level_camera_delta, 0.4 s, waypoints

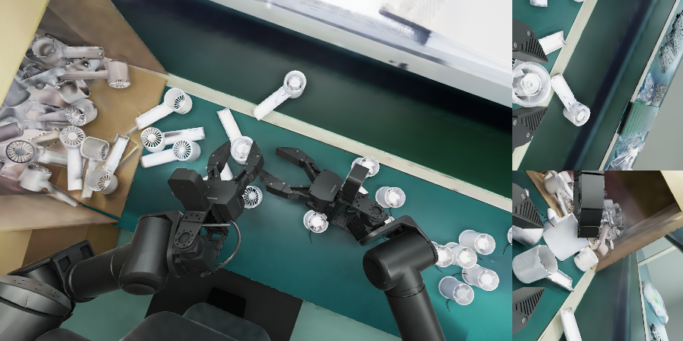R 24 666 74, -82 27 50, 57 46 69, 73. L -38 610 97, 24 59 77, 95 -31 -6, 56. Camera 758, -1 100 8, 100 1 0

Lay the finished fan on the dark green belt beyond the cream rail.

R481506512514483481501 L493498509507501516459
